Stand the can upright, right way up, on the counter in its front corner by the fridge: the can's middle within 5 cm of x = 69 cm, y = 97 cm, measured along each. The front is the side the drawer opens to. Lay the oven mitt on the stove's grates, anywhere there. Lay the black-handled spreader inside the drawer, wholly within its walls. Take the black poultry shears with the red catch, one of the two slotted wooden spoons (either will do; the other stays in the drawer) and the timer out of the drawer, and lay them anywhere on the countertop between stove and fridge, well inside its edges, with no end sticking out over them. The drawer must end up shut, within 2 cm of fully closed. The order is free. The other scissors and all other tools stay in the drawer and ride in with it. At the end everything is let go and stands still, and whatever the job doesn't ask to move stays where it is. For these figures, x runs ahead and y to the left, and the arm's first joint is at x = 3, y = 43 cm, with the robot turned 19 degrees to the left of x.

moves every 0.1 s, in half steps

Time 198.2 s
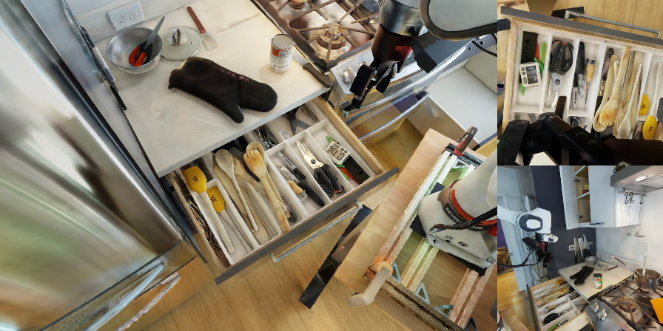C564 R568645358493597478424480438088e660556292

R476514513503502499466
R451528524503504499466
R446530526503504497468
R431536530503506497478
R418536535503506497488
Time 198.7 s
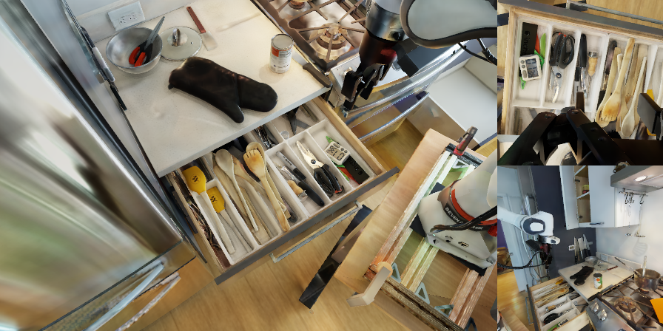C564 R563650361493598481423483438055e654553297

R406538540503508497500
R420530534503508497500
R418534535502508496500
R414534537503508497500
R406538540503508497500
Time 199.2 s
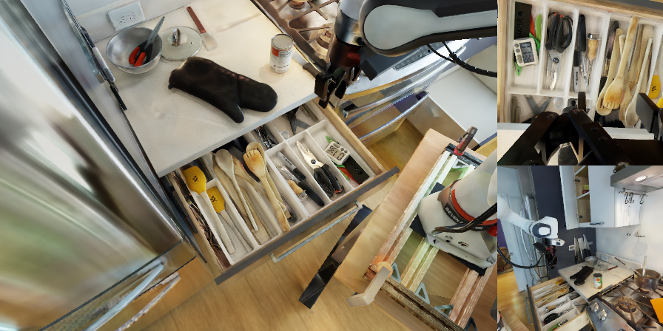C564 R551657368494599484421486440054e642550306

R420532534503508497500
R420534535503508497500
R416536538505508498500
R409538544505508498500
R423532537506506496500
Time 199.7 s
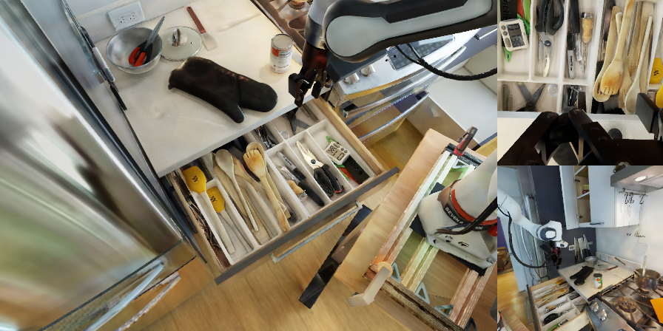C564 R538663373494599486419487443054e629550315

R422536539506506496500
R421538543507506494500
R412542547507506494500
R426536541506506496500
R422540541506506496500
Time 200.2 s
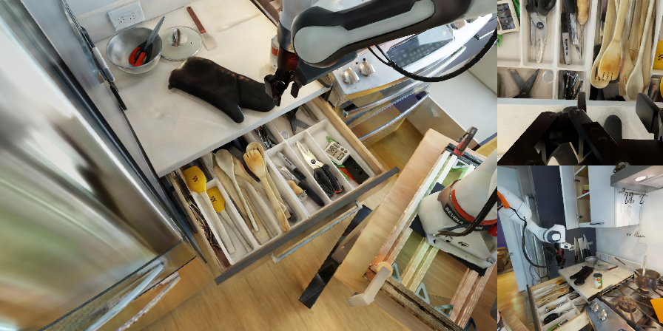C564 R526670379496599489417490445054e617552324

R421542543508508497500
R413546546509508495500
R425538538506506496500
R424544540506506496500
R423548542508506497500
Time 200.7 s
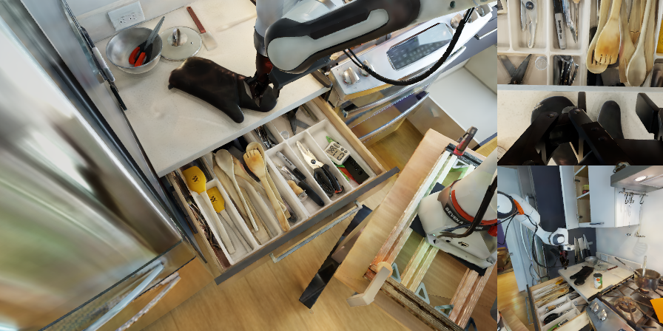C564 R514678385497600492415493447054e606558332

R417554545508508497500
R430546538508506497500
R430554538506506496500
R431558539508506497500
R433558540508508497500
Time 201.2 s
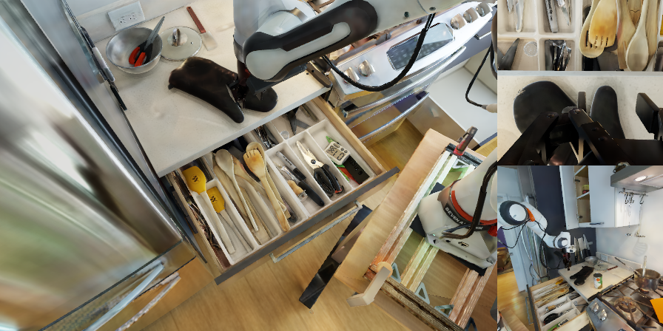C564 R505686389498600495414496449054e597564338

R438556538508508497500
R455540530507506499500
R463536527507504499500
R471530524507504499500
R474528523507504499500
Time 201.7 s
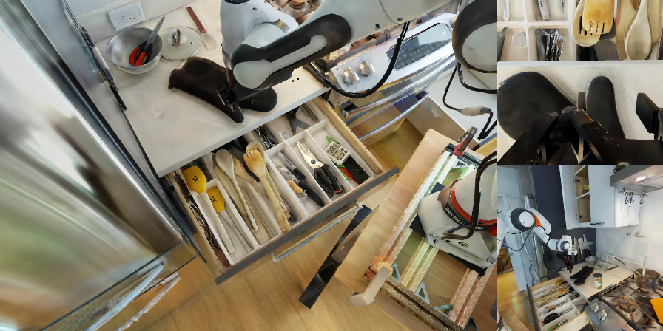C564 R497695393499600497413498451054e589571342

R476526520505504498500
R478524519505504498500
R480522519505504498500
R481520518507504499500
R481518518507502499500
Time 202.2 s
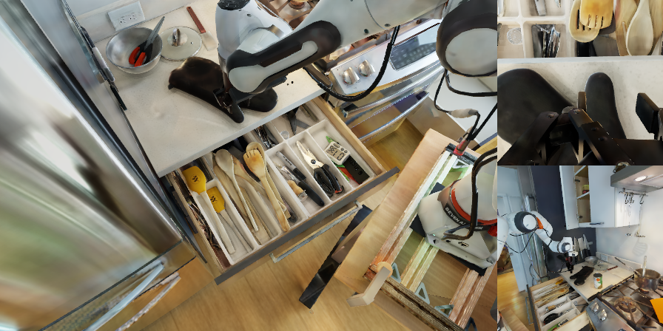C564 R495699394500600497412498452054e586574344

R483518517507502499500
R486512516505502498500
R489508515
R491504514
R492502512
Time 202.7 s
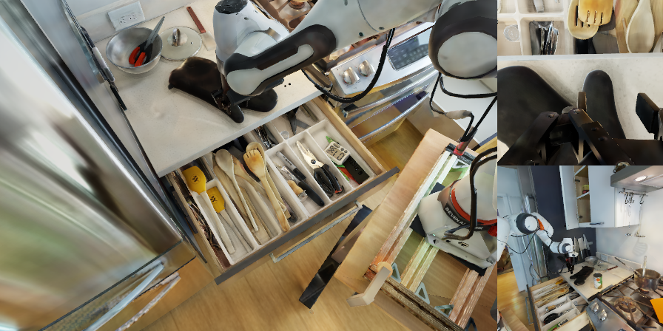C564 R494700395500600498412499452054e585576344

R495500511
R494502508
R496502505
hold
hold
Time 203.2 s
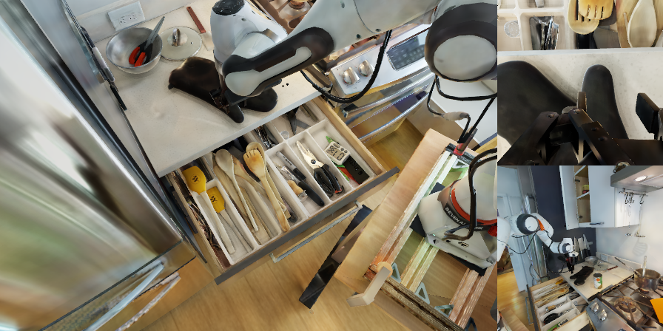C564 R493701396500600500412500453054e584577344

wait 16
R502522501
R500544504
R498564508
R495574511
R488570516
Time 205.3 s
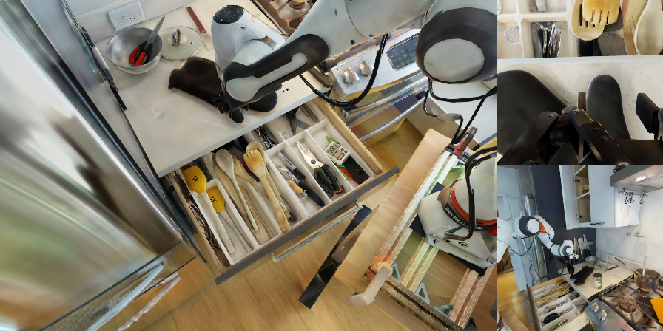C564 R495708395503600498412502453054e582580346

R484560519504498506500
R483550518504498506500
R483540517504498506500
R484528515504498506500
R484524515504498506500
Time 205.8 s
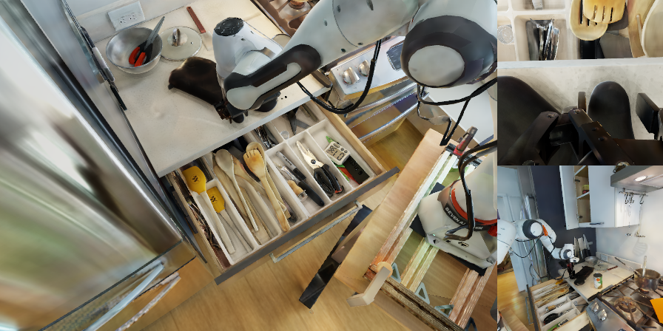C564 R494715396503600499412502453054e579584347

R485524513504498506500
R487526514502498505500
R487528514502498505500
R487528514504498506500
R485522513504498506500
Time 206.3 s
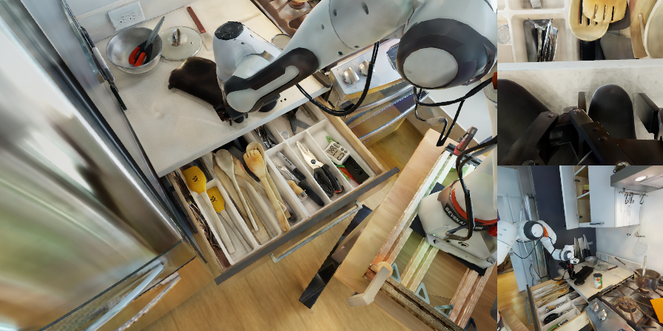C564 R494718396503600498412502453054e578585348

R487516514504498506500
R487510514504498506500
R487508514504498506500
R488508512502498505500
R488508512
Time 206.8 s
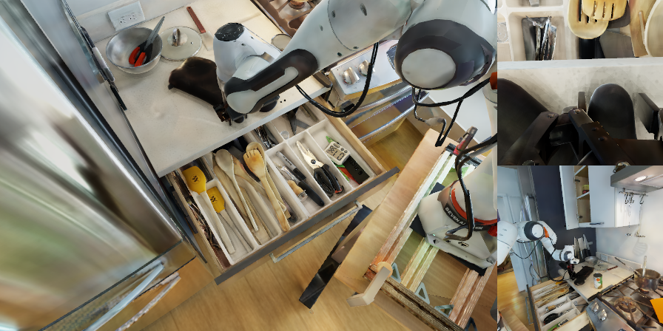C564 R494719396502600499412501453054e578586348

R490508511
R492508507
R496506505
hold
hold
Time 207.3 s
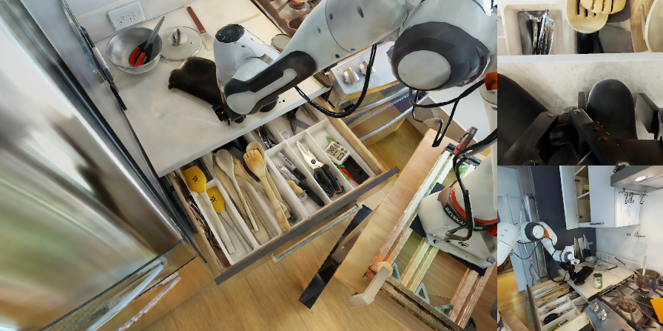C564 R493720397500600500412500452054e577587349

hold
hold
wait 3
R500498496
R500498496500500500460
R500498496500500500460
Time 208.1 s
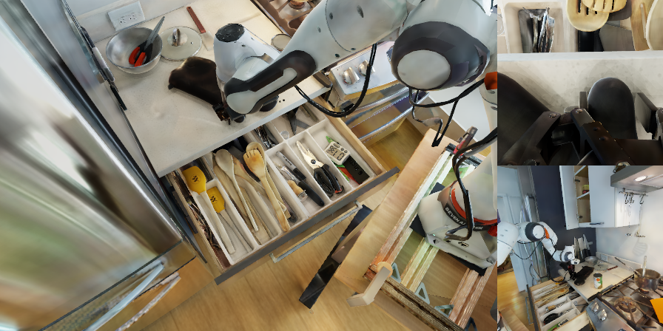C564 R493720398500600500412500452046e577587349

R500498496500500500460
R500498496500500500460
R502500496500500500464
R502500496500500500464
R502500496500500500464
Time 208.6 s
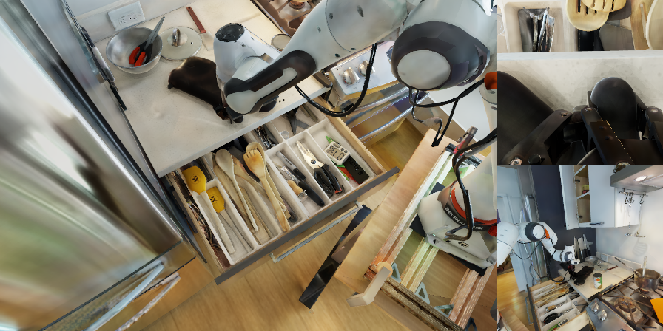C564 R493720398500600500412500452036e577587349

R502500496
R502500496
R502500496
R502500496
R501466494
R501434494
R501386494
R506348492
R514324489
R517316486
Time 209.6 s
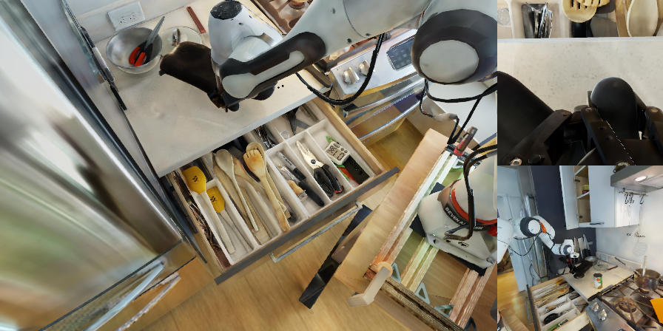C564 R489701398498600501412499452036e582579345

R540326494498502495490
R557340505496500494490
R581388520496500494490
R600432536495498496490
R611466545
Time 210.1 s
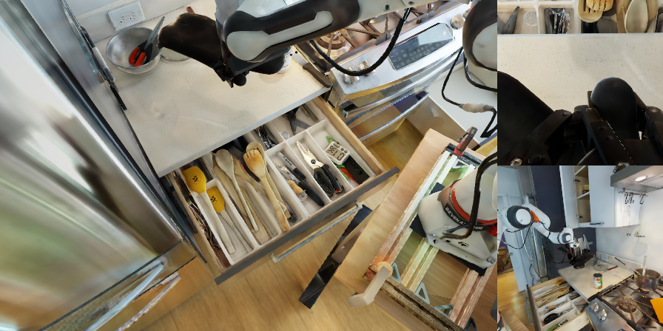C564 R497678402499600501413499451036e592568341

R593484532
R589490530497498497490
R588488530499496497490
R593486537
R576484531499496502490
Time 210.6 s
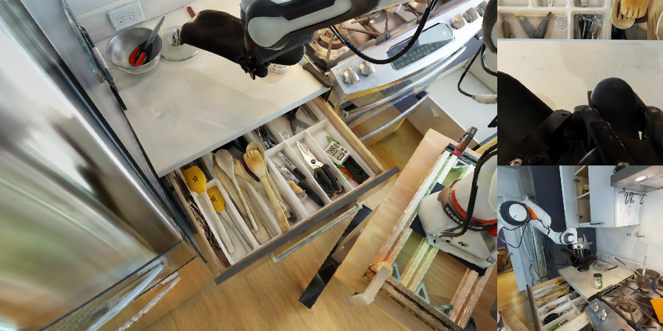C564 R512678409502600500414501450036e598565341

R579484534
R580486537501496503490
R589488541
R573486534
R574486534501496503490
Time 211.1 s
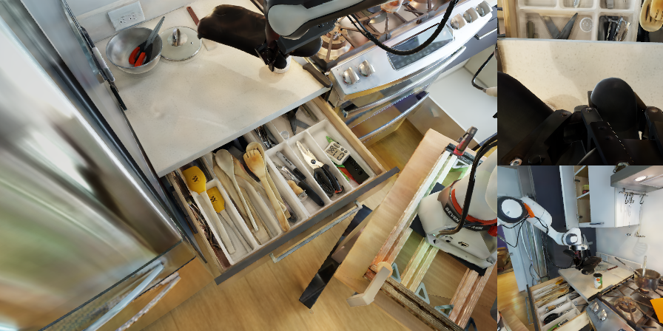C564 R525679417502600500415501448036e603562342

R578486536
R586486542501496503490
R573486534
R574486536501496503490
R575486537
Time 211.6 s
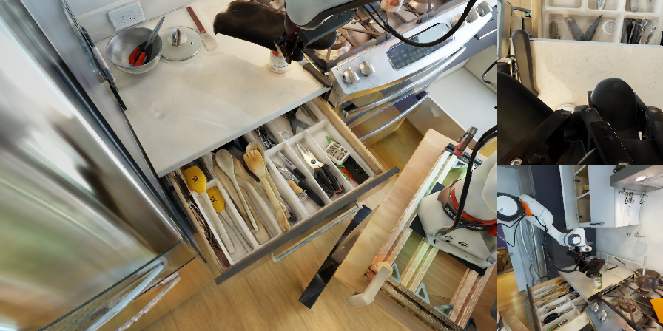C564 R538679424502600499416501445036e607561342

R584486541500496504490
R570486535
R574484536
R575484537503496503490
R582486542503496503490
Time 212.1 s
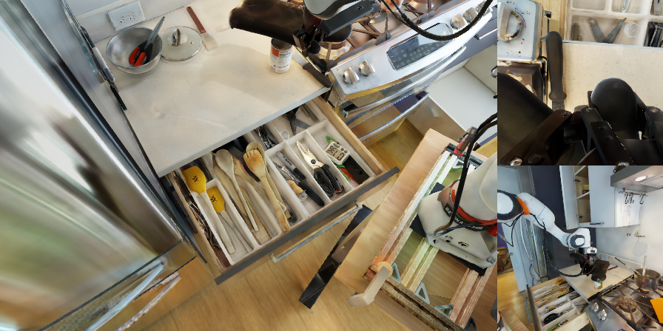C564 R551679431502600499417501444036e611560343

R566486533
R570486535501496503490
R574486536
R582486542
R567486536501498503490
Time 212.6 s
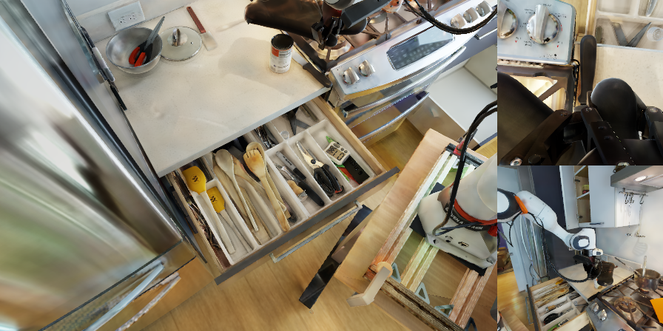C564 R564679439502600499419501442036e614559345

R571486537501496503490
R573486538
R581488544501496503490
R566488537
R567490540501496503490
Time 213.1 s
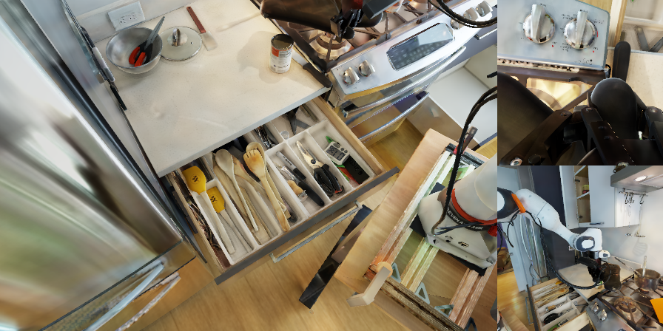C564 R576679445502600499420501440036e616559346

R568490543
R577492549501496503490
R563492545
R565498550501496503490
R567502555
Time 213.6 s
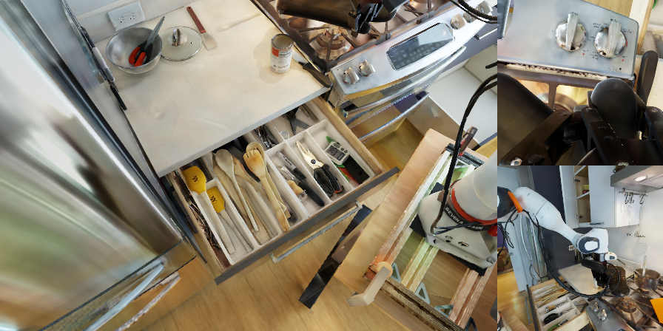C564 R590679451501600499422500438036e619560348

R574506563502496501490
R577524567
R574538568
R560544561502498501490
R543562551
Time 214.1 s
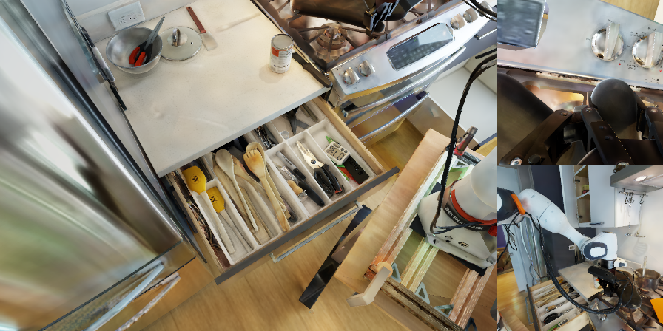C564 R603685458501600499423500437036e620562354

R527574541
R513564535
R506564529
R503558528
R502552525
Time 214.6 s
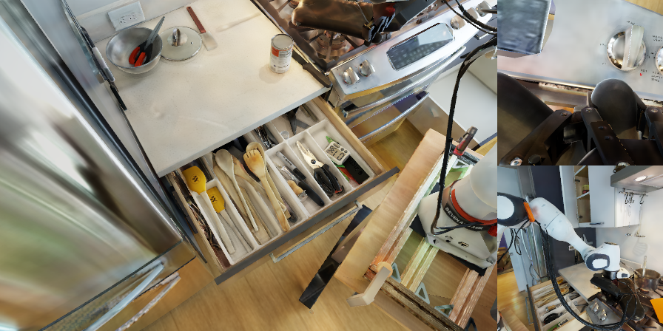C564 R606697460501600499423500436036e619567360

R500542524
R498536523
R498528523
R498522523
R500518524
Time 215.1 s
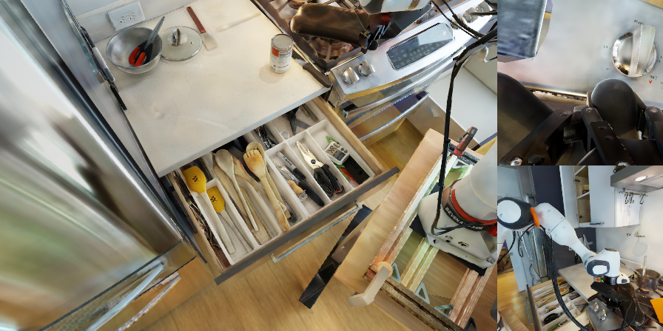C564 R606704460501600499423500436036e617570364

R500512524
R499514522
R499516522
R499520522
R499518522
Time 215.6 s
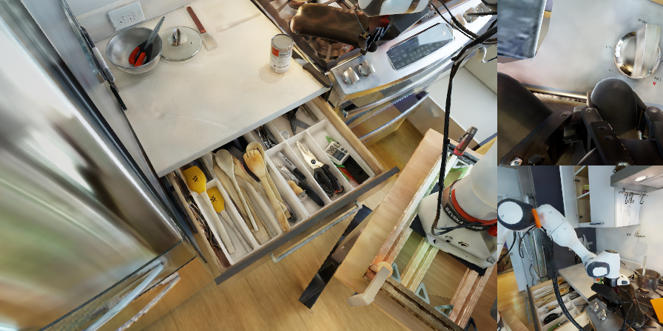C564 R606707460501600499423501436036e617572365

R499514522
R497510521
R497506521
R498504519
R499504517
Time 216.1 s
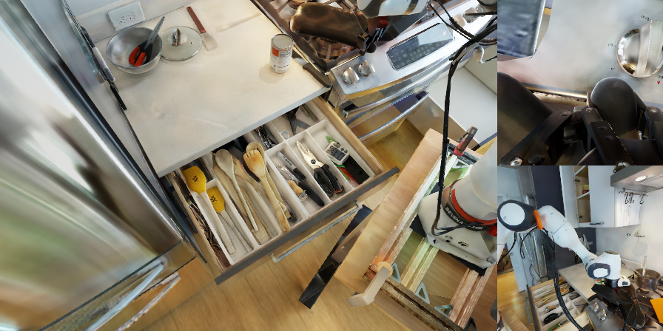C564 R606708461501600500423500436036e617573366

R500502513
R500502509
R500502504
hold
hold
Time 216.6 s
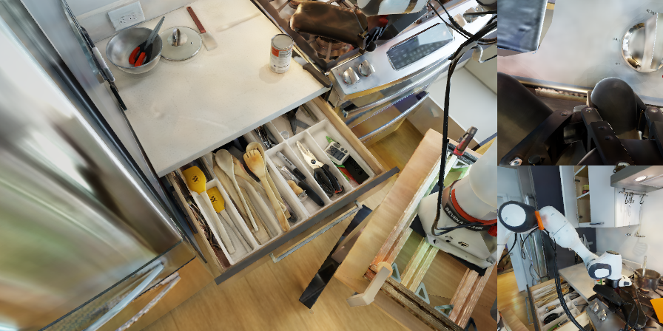C564 R606708463500600500423500436036e617573367

hold
R501500498500500500515
R501500498500500500515
R501500498500500500515
R501500498500500500509
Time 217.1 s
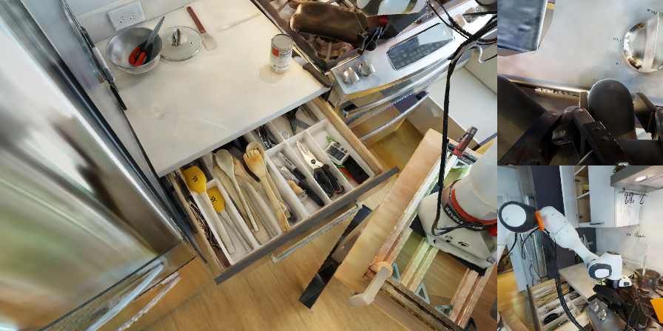C564 R606709463500600500423500436050e617574367

hold
R501496498
R501496498
R501496498
R501496498
R502496496
R502496496
R502462496
R501428494
R490386489500500500538
